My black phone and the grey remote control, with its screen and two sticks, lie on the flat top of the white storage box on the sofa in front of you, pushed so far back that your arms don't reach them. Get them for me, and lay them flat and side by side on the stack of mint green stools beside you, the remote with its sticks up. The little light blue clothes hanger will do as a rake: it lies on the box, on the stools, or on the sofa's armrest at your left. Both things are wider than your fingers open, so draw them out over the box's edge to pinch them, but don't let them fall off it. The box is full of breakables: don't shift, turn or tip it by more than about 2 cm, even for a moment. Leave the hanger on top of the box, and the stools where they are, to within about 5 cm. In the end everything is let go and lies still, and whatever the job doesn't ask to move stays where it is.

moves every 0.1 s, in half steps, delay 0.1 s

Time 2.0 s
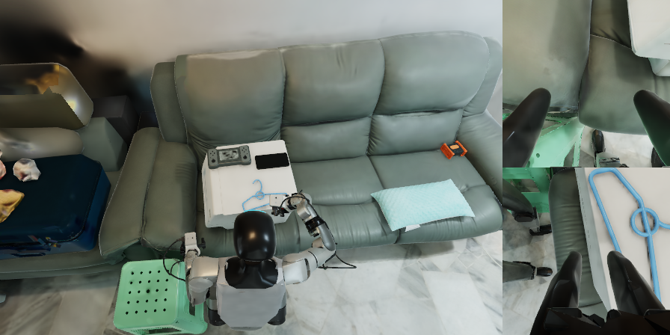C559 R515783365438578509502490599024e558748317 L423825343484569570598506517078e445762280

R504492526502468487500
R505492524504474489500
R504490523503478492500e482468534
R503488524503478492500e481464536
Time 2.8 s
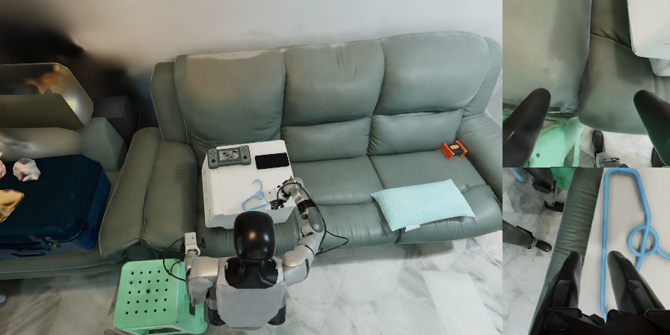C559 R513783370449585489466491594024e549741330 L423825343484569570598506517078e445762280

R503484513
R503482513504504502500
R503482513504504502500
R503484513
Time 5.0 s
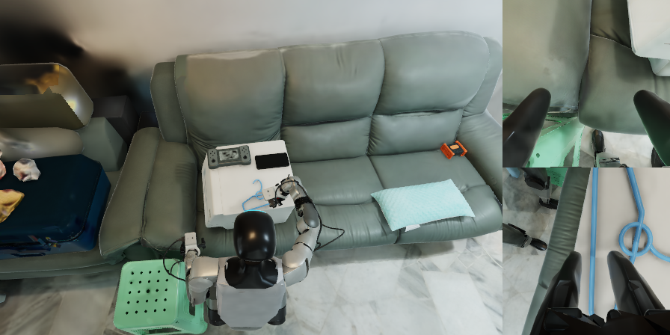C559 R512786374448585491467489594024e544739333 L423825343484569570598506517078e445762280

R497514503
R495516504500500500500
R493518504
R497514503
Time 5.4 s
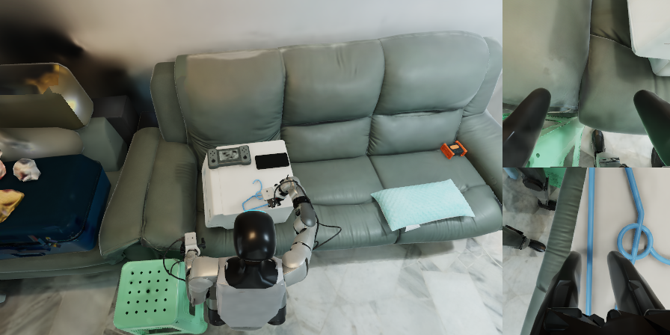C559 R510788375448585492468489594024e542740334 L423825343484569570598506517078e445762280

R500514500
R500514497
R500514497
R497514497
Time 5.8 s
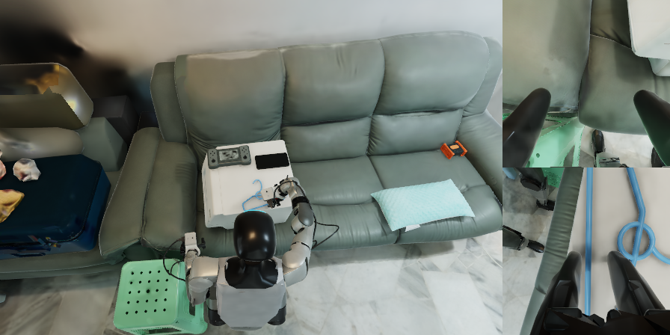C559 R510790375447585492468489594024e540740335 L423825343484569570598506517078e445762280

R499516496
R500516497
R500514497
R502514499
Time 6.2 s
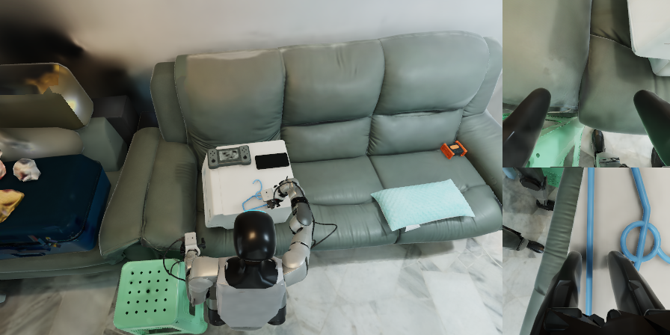C559 R510792375447585492468489594024e538740335 L423825343484569570598506517078e445762280

R502510499500498497475
R499508496500498497475
R503506497500500497489
R499506496499498498494
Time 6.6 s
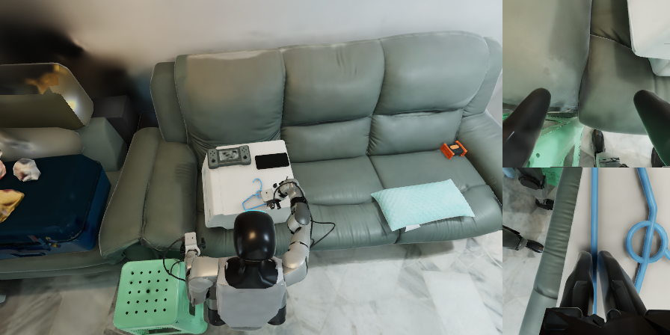C559 R510793375447585493468489594006e537740335 L423825343484569570598506517078e445762280

R499506496499498498494
R502506496499498498494
R502506496
R500504497
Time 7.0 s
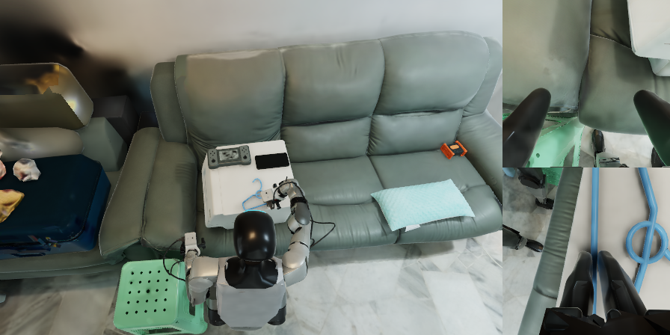C559 R510793375448585492468488594006e537740335 L423825343484569570598506517078e445762280

R500500500
hold
R500498500
hold
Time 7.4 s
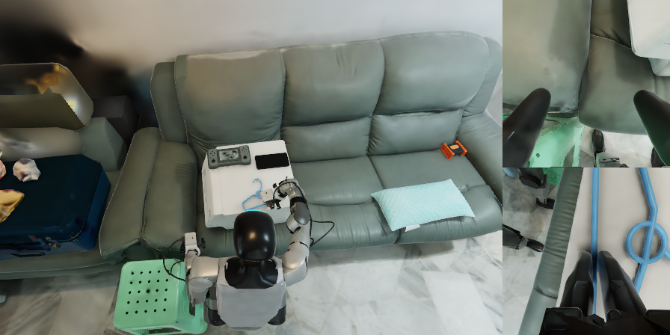C559 R510793375448585492467489594006e536740336 L423825343484569570598506517078e445762280

hold
Re509502498
R500492503501506502494
R500484503501512502494
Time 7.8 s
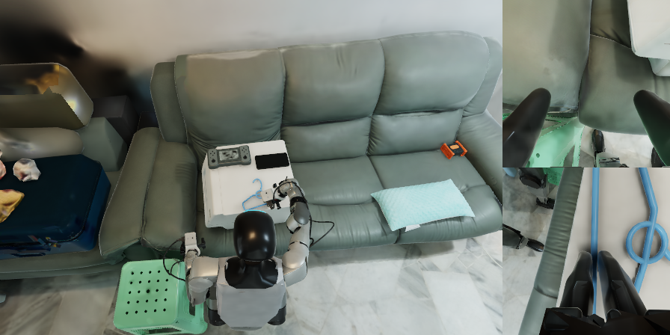C559 R510793375448585492468489594006e537740335 L423825343484569570598506517078e445762280

R491484505501524502494
R473486508501534504494
R468488509501540504494
R472488511501544504494
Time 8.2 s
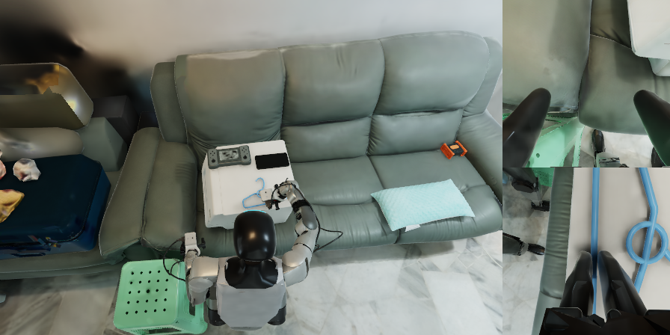C559 R509792375448586499482490598006e544743332 L423825343484569570598506517078e445762280

R476488513500544503494
R481488511498544504494e509502495
R481490511500546503494
R481494509498544504494
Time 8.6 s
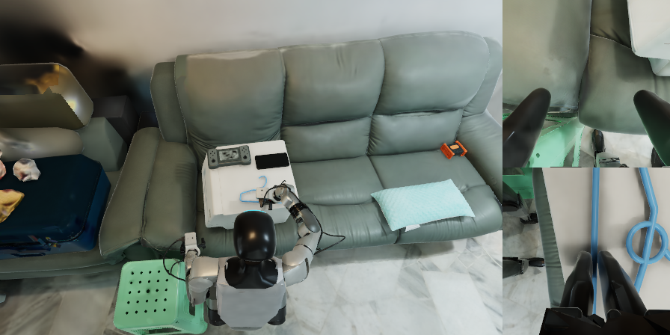C559 R506791376450586512508491599006e546745330 L423825343484569570598506517078e445762280

R481492509500544503494
R482490510500546503494
R482490510500546503494
R484492512500546503494
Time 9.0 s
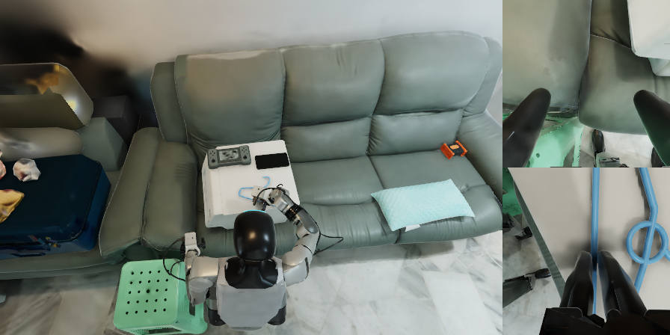C559 R502791377454586523533492594006e544747329 L423825343484569570598506517078e445762280

R485492510500546503494
R487492509498546501494
R487492509498544501494
R492492512498546501494
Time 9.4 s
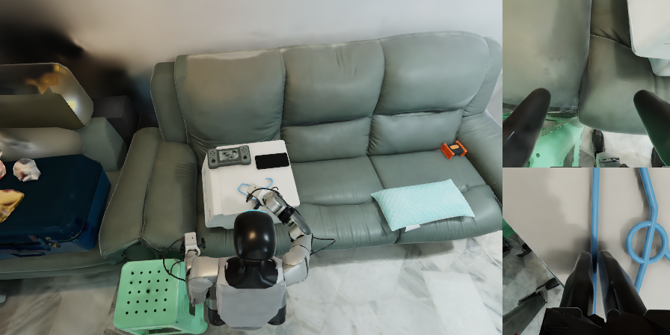C559 R498791378461586533556494583006e538750329 L423825343484569570598506517078e445762280

R494494511500546500494
R496494514500548500494
R504502510499538498494
R511508509500530497494
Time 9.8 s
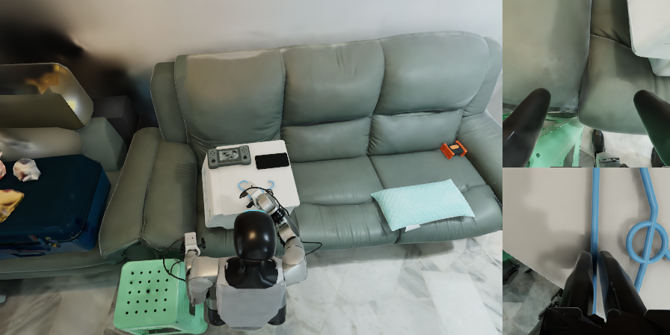C559 R494790378469587540574496567006e529753329 L423825343484569570598506517078e445762280

R515508508502516496514
R507502505503508500514
R505500503503502500511
hold
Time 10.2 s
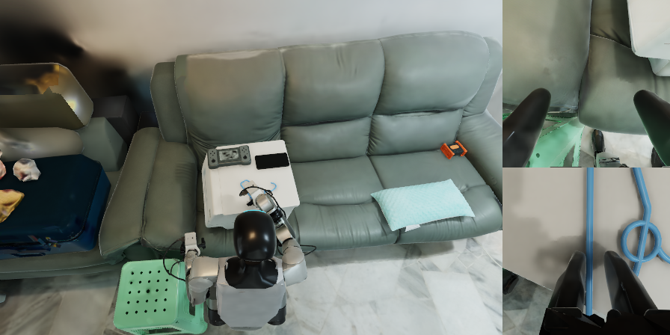C559 R496791379475587543581495559017e525754328 L423825343484569570598506517078e445762280

hold
hold
hold
R502478493510494496500
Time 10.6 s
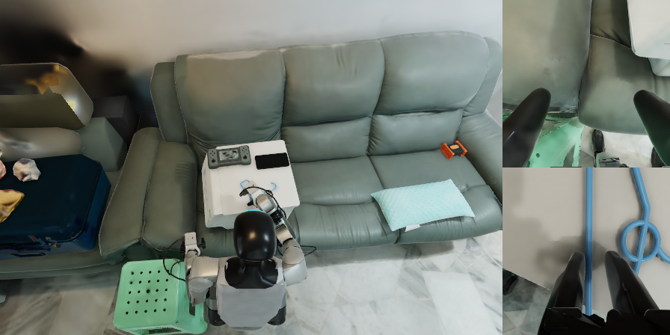C559 R496791379475587543581494559018e526755327 L423825343484569570598506517078e445762280

R505456488522486494500
R517458480533478492517
R521472476539474493517
R520484474540472494509
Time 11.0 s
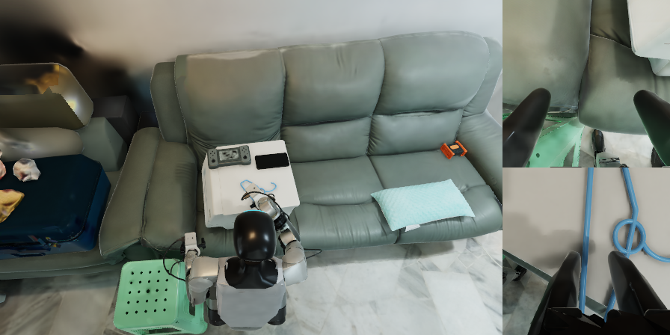C559 R499788376474582551575484564030e532757324 L423825343484569570598506517078e445762280

R516480478543472494500
R522478483543474494500
R524478482543474494500
R525480480544474496500
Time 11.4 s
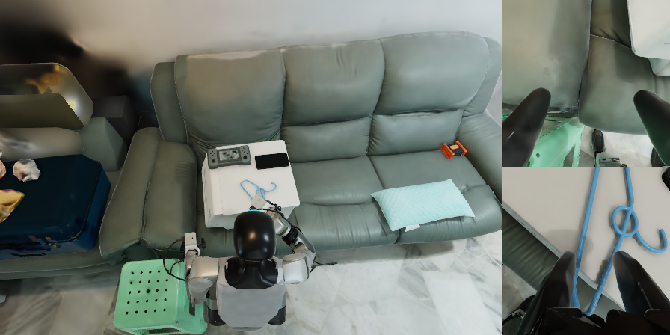C559 R505788371469572562563467570034e544761314 L423825343484569570598506517078e445762280

R518476481546472497500
R520474483546472497500
R522472486547472496500
R525474483547474496500
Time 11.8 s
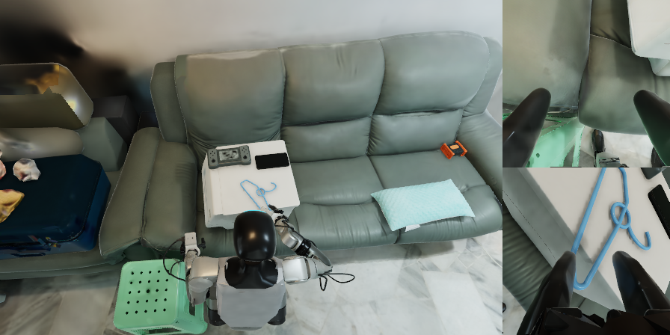C559 R510788366460558571550449570034e556759301 L423825343484569570598506517078e445762280

R528476483547474496500
R530478482544474496500
R532480482544474493500
R530482482543474494500
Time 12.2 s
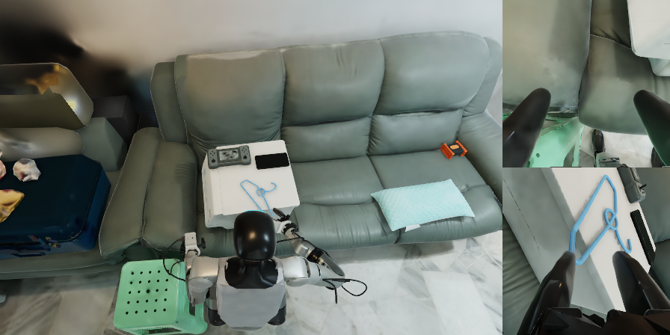C559 R515786361450542576537431562034e564753292 L423825343484569570598506517078e445762280

R528486481543474494500
R524496485542474493500
R518504487540474491500
R512514492537476491500
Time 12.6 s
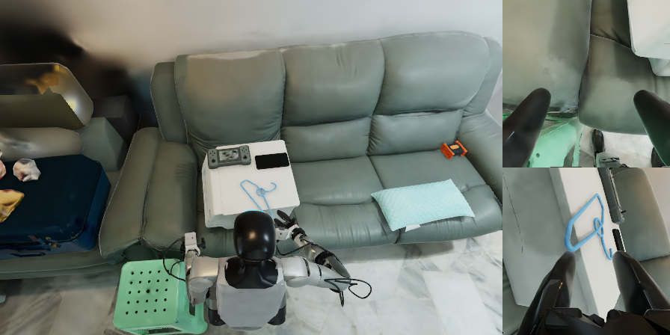C559 R520785359440524576525415547035e567749290 L423825343484569570598506517078e445762280

R506520492536476492500
R506526495536476492500
R506528492535474491500
R509522492522484492500
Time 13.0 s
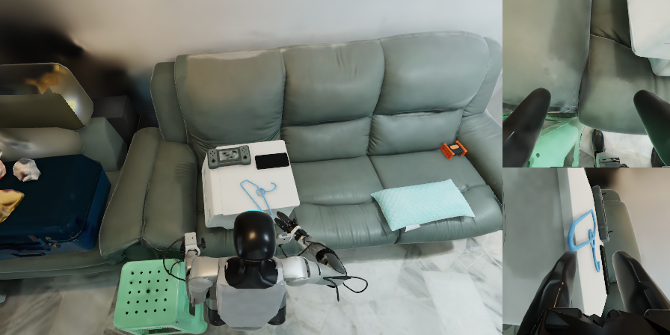C559 R519787359429508570516405527035e564753295 L423825343484569570598506517078e445762280

R511522491518486493500
R509516495522486494500
R509518498522486494500
R510522494520486493500
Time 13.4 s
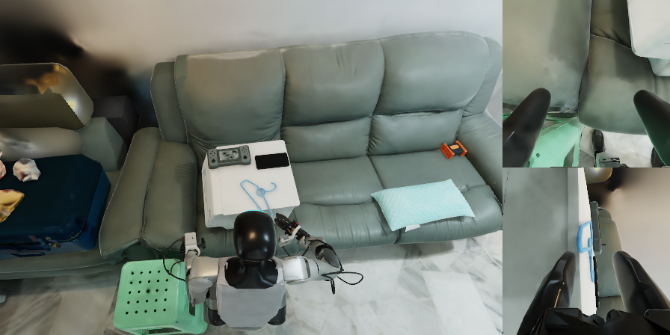C559 R519789358422501562510401514035e561756300 L423825343484569570598506517078e445762280

R509522495523486493500
R509522495520488493500
R512516495512494495500
R516510497
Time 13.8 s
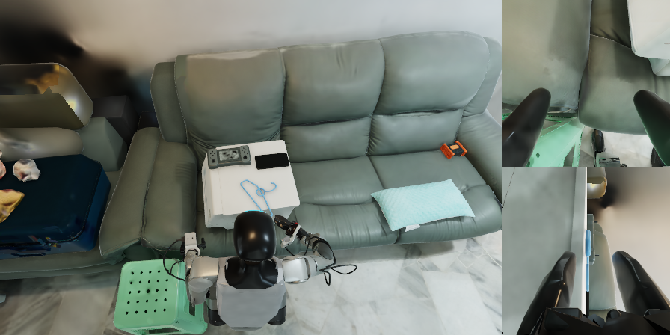C559 R518792358416496554506400501035e556758306 L423825343484569570598506517078e445762280

R513504499
R508500503
R508498503
R507498505
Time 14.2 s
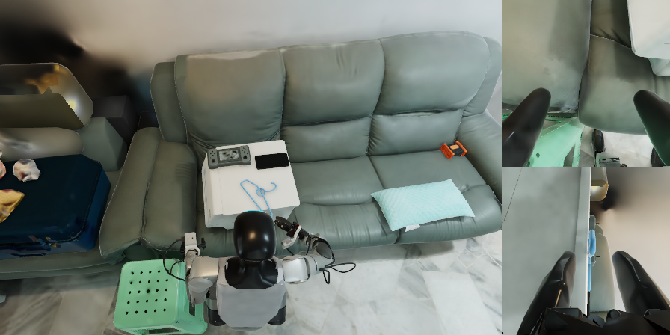C559 R519793357415496553505400501035e556758307 L423825343484569570598506517078e445762280

R507498505
R507498505
R505498503
R504498502
hold
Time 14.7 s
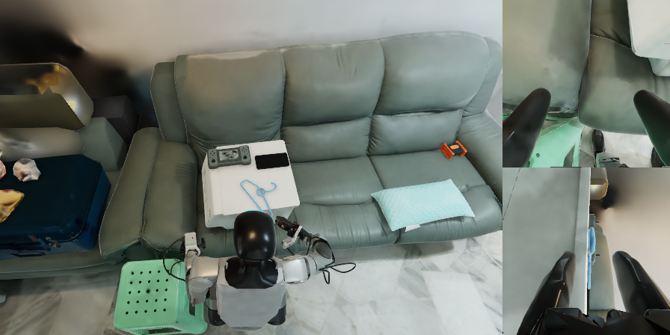C559 R520793357416496554505400501035e556758307 L423825343484569570598506517078e445762280

hold
hold
hold
R479498510499498498489
R463498519499498498489
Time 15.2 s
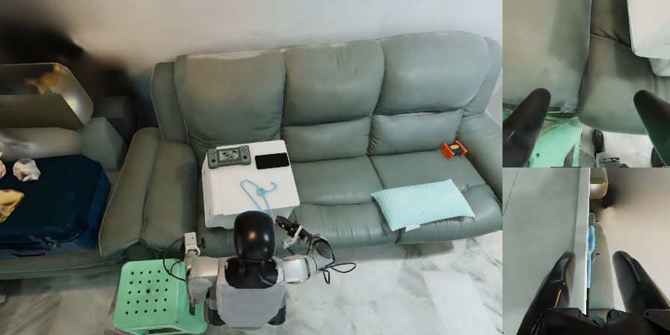C559 R520793358416496554505400501033e556758307 L423825343484569570598506517078e445762280

R456496523500496500493
R469496516
R475498514
R477502510
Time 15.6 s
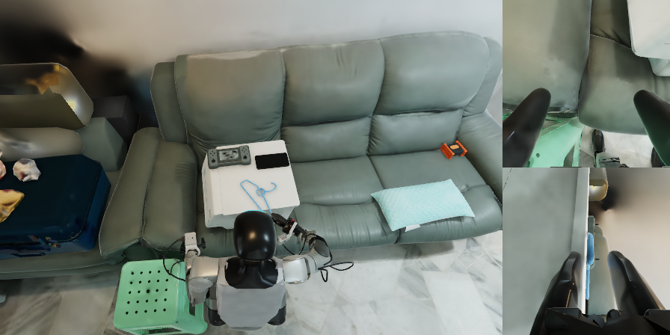C559 R514792361415496553505400500024e554758309 L423825343484569570598506517078e445762280

R475500511
R477498510
R477496510
R479496510
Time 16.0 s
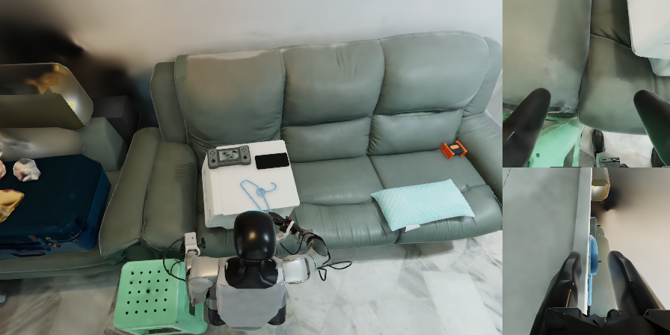C559 R511792363415497553504400501024e553759310 L423825343484569570598506517078e445762280

R479494510
R479494510501498502500
R485496508501498502475
R490496504501498502475
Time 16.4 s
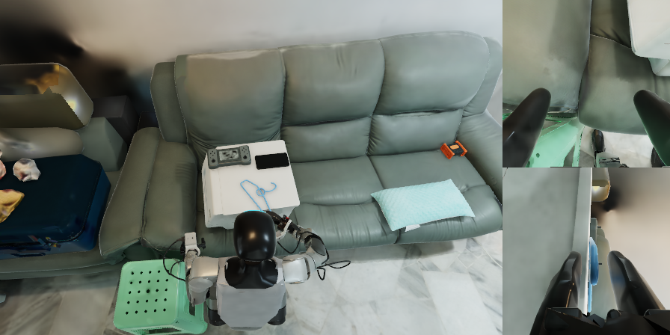C559 R508792364415497553504400501017e552759311 L423825343484569570598506517078e445762280

R494500500500498500489
R493500498500498500494
R493500498500498500494
R493500498500498500494
R496500498
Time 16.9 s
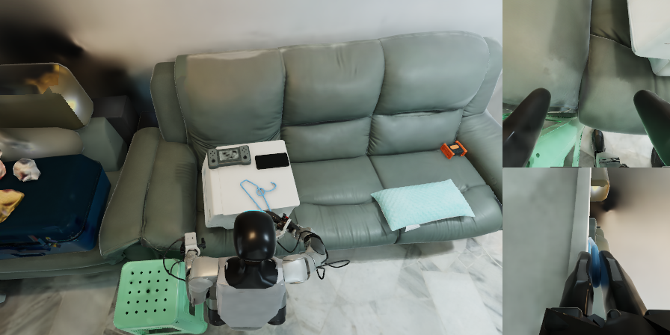C559 R508792364415497553504400501006e551759311 L423825343484569570598506517078e445762280

R496500498
hold
hold
hold
hold
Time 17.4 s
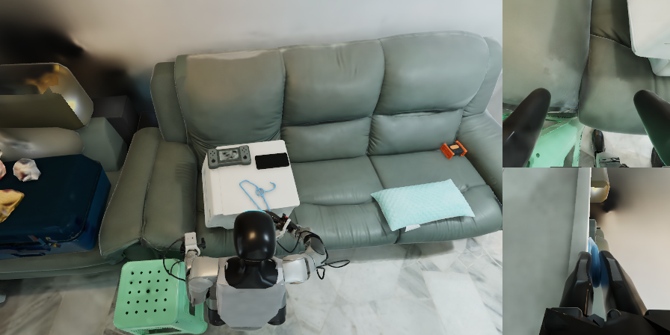C559 R507792364415497552504400501006e552759311 L423825343484569570598506517078e445762280

R499460511496504498494
R497418521493508498494
R488394535487516498494
R466380546490522504494
R452386558487528501494
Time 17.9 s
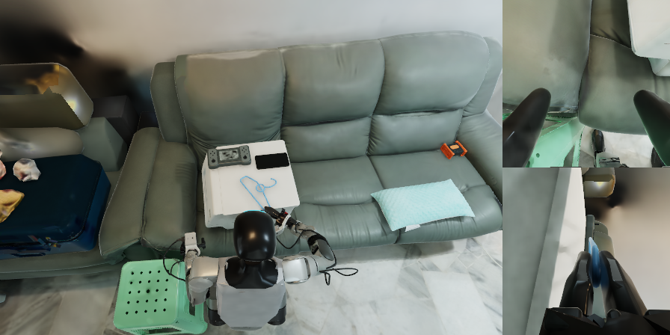C559 R506782367418504556500400507006e558756306 L423825343484569570598506517078e445762280

R445398561482532497494
R441408563478536496494
R442412561478536496494
R453430559479534494494
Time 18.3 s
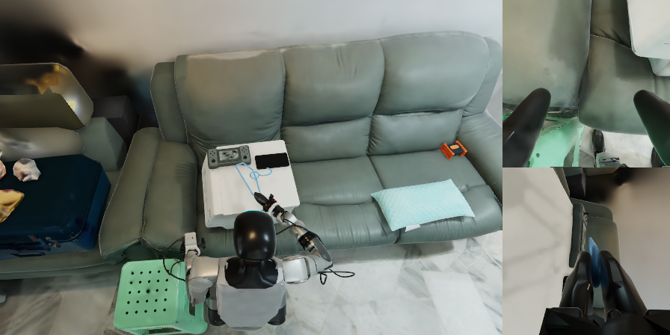C559 R495766377429514569499402519006e555758308 L423825343484569570598506517078e445762280

R467456550481528493494
R479478543485524492494
R490486528490516495494
R498498528493514495494
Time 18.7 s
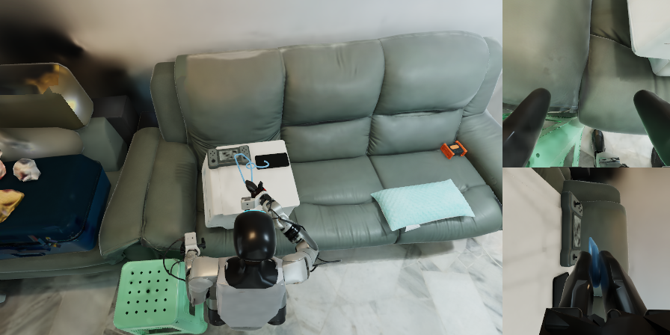C559 R487758385440524576500405530006e545759318 L423825343484569570598506517078e445762280

R501502528493514495494
R498500531496512495494
R498500525497510497494
R500500524497508497494
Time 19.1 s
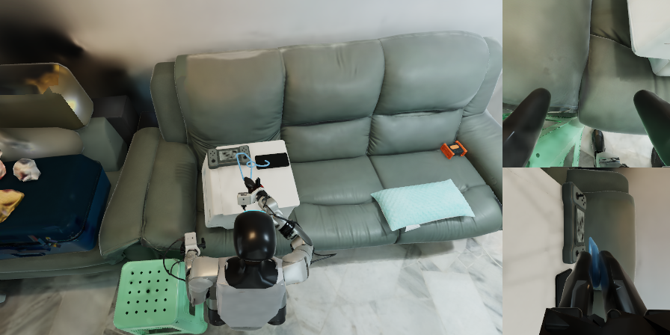C559 R487759389446530579500407536006e540758321 L423825343484569570598506517078e445762280

R500496521499508498494
R497494521500508497494
R499494520500508497494
R499494517502506499494
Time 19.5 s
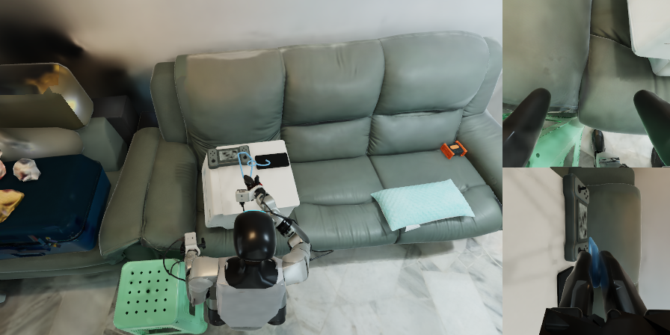C559 R486760392450533580500408539006e538757323 L423825343484569570598506517078e445762280

R501492510
R501488507
R500484506
R500486506
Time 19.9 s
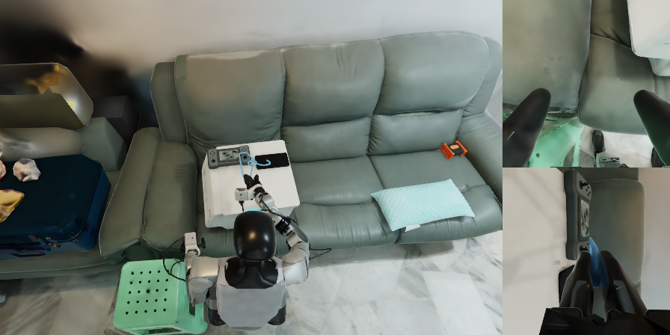C559 R486761394451535580500408540006e537757324 L423825343484569570598506517078e445762280

R500486506
R500488503
R500490503
R501494502
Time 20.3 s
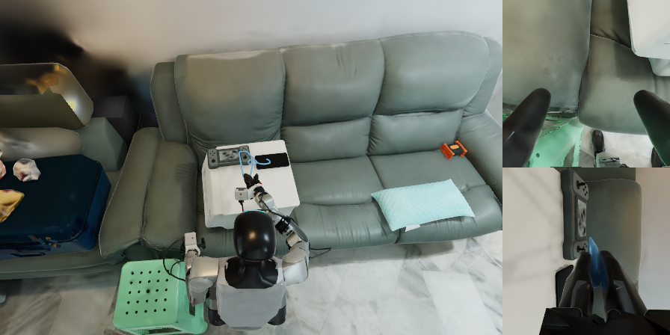C559 R486760394452533581500408538006e537757324 L423825343484569570598506517078e445762280

R500496500
hold
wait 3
R502514499
R504524499
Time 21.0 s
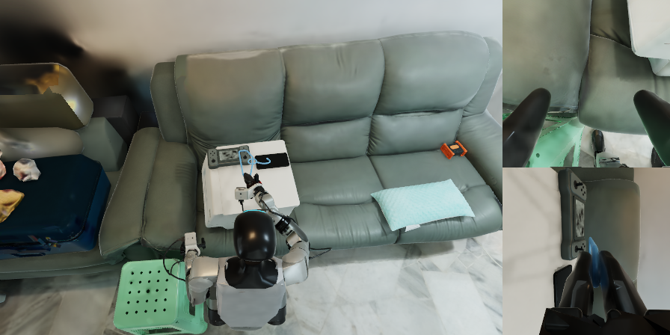C559 R486759394452532581501407537006e537757324 L423825343484569570598506517078e445762280

R504532499
R502526499
R500524497
R500524494
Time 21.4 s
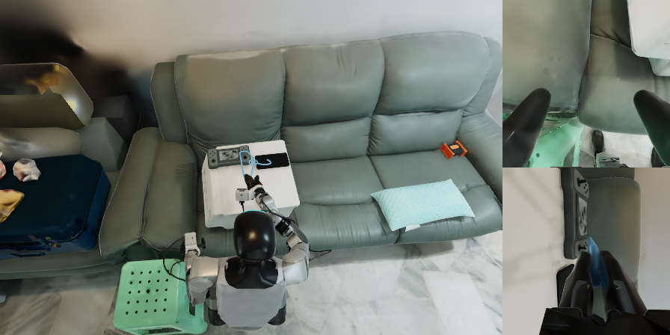C559 R487762394452532582501407536006e537758323 L423825343484569570598506517078e445762280

R500526494
R502526496
R502526496
R500524497
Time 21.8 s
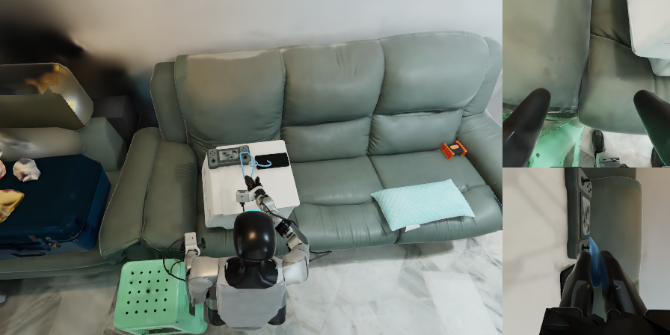C559 R487765394452531582501407536006e537759322 L423825343484569570598506517078e445762280

R500518497
R500512497
R499510496
R499510496
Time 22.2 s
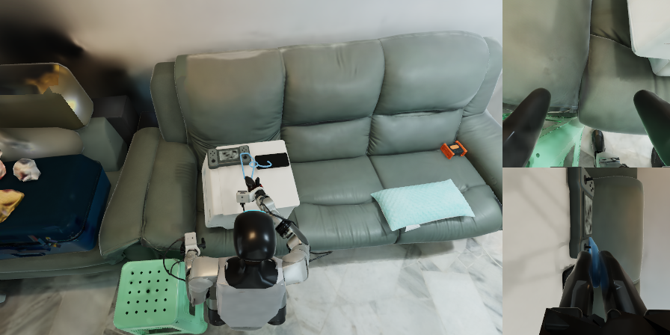C559 R487766394452531582501407536006e537759322 L423825343484569570598506517078e445762280

R499510496
R500508497
R502506499
R500506497
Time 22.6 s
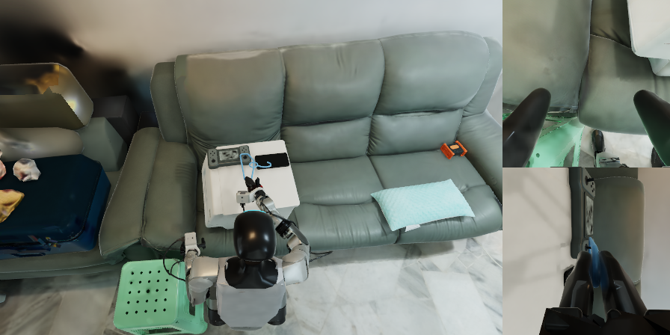C559 R487767394452532582501407537006e538759321 L423825343484569570598506517078e445762280

R502506499
R500504500
R500504500
R500504500
hold
R500502476
R502500453
R502498432499498498494
R501496425499496498494
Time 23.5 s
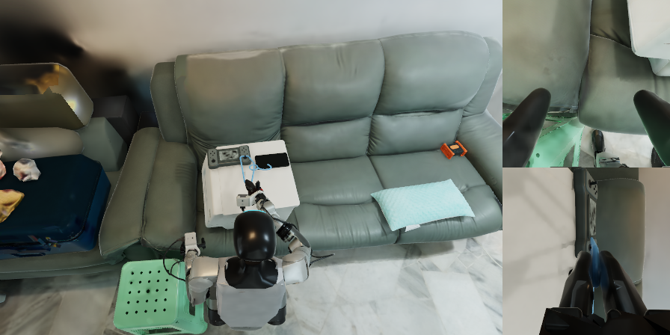C559 R487767389451532581501407537006e539761318 L423825343484569570598506517078e445762280

R498494419
R497492418503494500494
R500492418503494500494
R500492418503492500494
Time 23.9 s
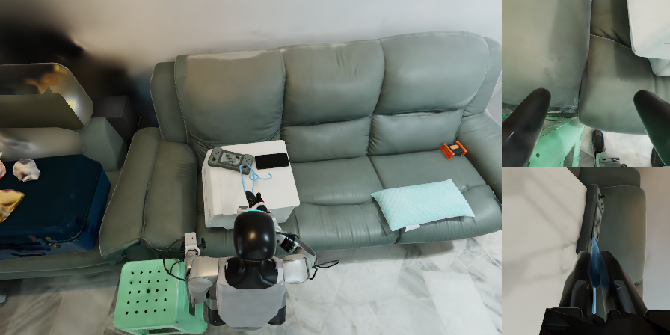C559 R488768375450533580500408539007e544764311 L423825343484569570598506517078e445762280

R507492420504490502494
R510492420504486502494
R517492422504484502494
R517490422503480503493
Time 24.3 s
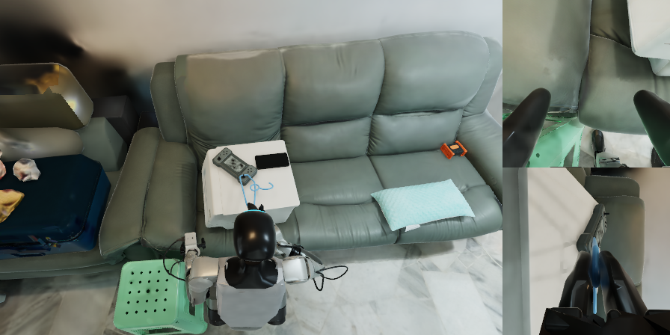C559 R490768362446534577497408538007e550763301 L423825343484569570598506517078e445762280

R521492421503476503493
R521490421502474506493e564448436
R524490424502474506493e564430439
R526488427502472506493
